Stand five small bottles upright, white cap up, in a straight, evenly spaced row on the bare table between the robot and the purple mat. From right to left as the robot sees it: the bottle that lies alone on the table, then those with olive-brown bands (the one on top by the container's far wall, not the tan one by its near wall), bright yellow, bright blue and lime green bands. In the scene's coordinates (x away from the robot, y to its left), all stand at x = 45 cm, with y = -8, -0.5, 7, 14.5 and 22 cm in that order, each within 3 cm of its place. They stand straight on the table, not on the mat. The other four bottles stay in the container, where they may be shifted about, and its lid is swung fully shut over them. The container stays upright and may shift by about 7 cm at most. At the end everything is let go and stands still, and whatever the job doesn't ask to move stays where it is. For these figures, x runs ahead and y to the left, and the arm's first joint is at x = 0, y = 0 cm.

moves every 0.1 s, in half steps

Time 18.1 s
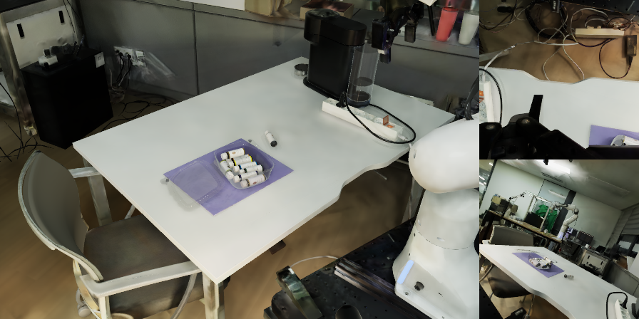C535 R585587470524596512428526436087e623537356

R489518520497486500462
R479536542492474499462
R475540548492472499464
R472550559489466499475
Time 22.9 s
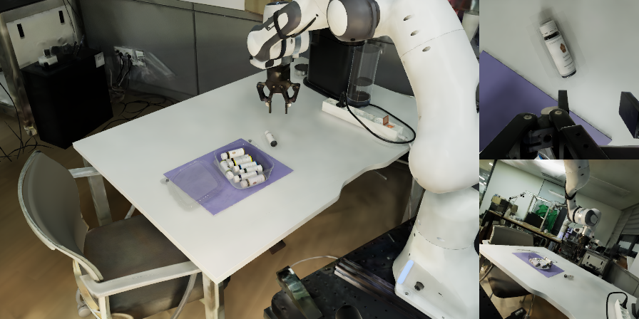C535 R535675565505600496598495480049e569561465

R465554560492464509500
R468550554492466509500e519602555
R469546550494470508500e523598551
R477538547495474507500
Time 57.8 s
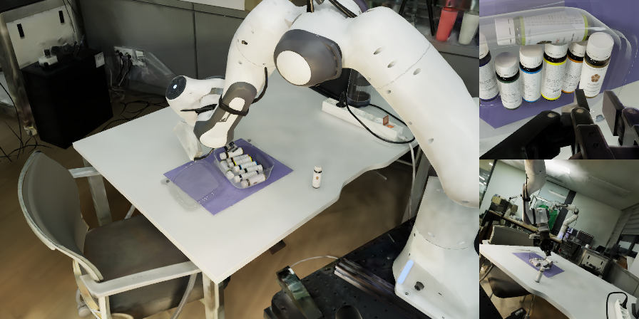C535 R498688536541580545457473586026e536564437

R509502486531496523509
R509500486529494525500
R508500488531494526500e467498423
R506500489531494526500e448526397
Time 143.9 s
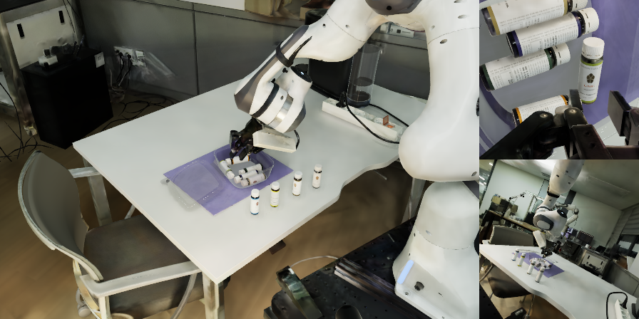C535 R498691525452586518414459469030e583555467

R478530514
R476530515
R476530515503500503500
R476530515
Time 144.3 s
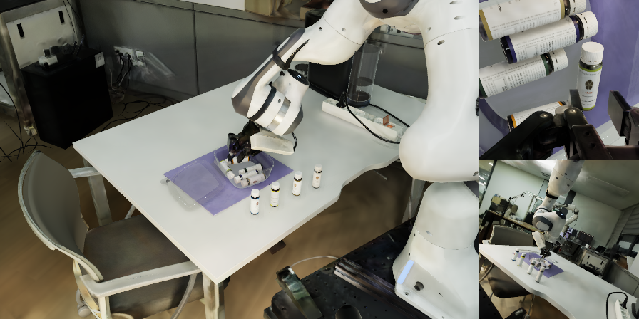C535 R497693525453586517414459468030e582557467

R478532514
R478532514
R478532514
R478532514
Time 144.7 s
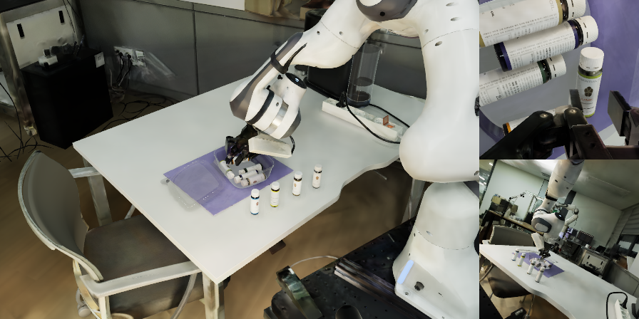C535 R495695525452586517415459468030e581559469

R479530516
R479532516
R481532514
R481530514
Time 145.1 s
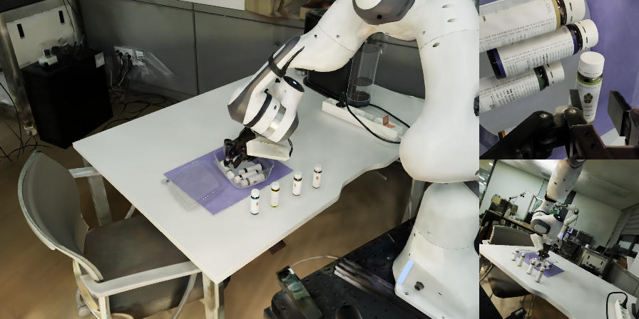C535 R494697524452586517415459468030e580561470

R482530513
R481532514
R481532514
R481534514
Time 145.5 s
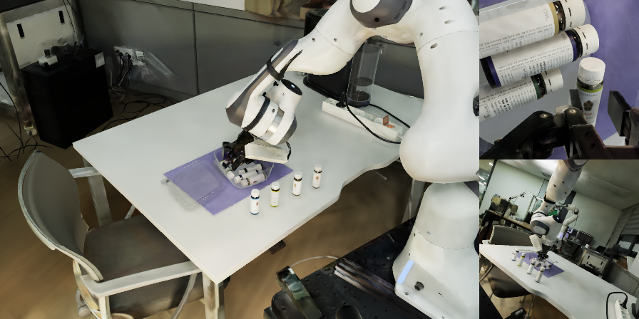C535 R493699524452586517415459468030e579563470

R483528514
R486524515
R486520515
R486518512
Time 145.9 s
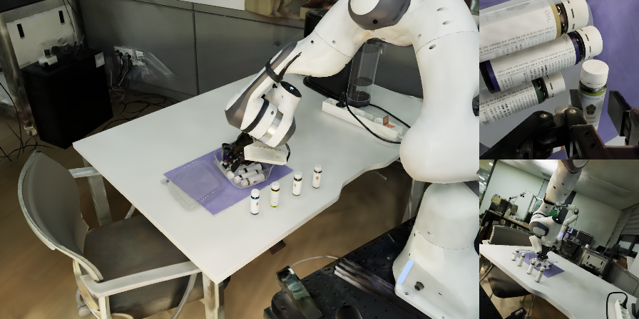C535 R492701524452586517415459468030e579565471

R486518512
R488516510
R490512506
R491508502
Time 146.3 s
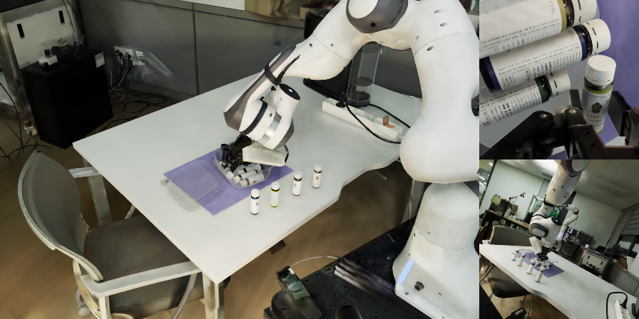C535 R491702526452586519415459468030e578567472

R494506500
R500500500
hold
hold
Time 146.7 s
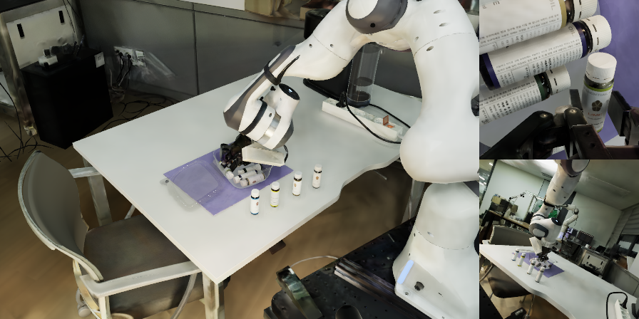C535 R491702526452585519415459468030e578567472

hold
hold
R500500497500500500469
R500500497500500500469
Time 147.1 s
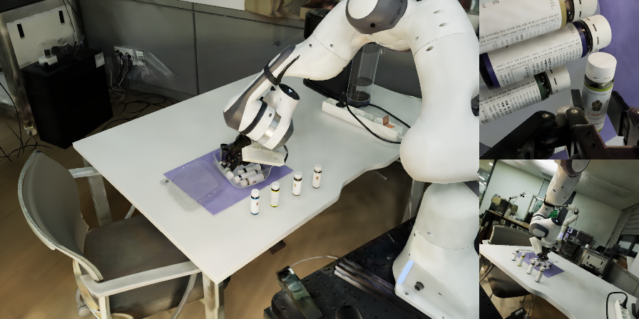C535 R491702526452585519415459468026e578567472

R502500499500500500472
R504500499500500500476
R504500499500500500477
R504500499500500500477
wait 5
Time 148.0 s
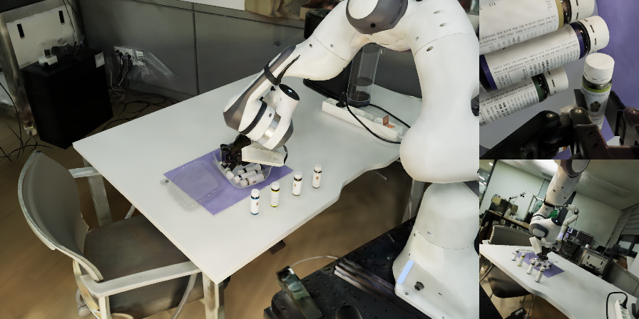C535 R491702526451585519415458469023e579567472

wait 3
R508484501
R511470504
R521434506
R526400509
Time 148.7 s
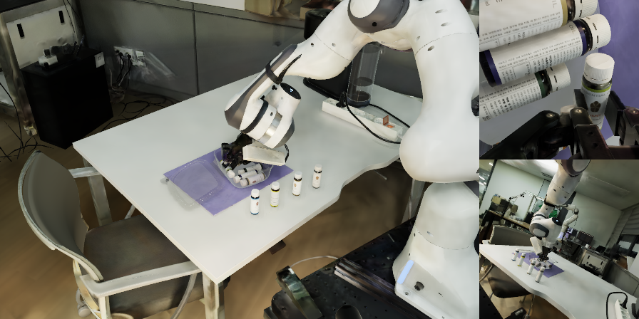C535 R492702527451585519415458469023e579567472

R528380505504494489490
R530372498504488480490
R525384483507482468490
R519394473509480458490
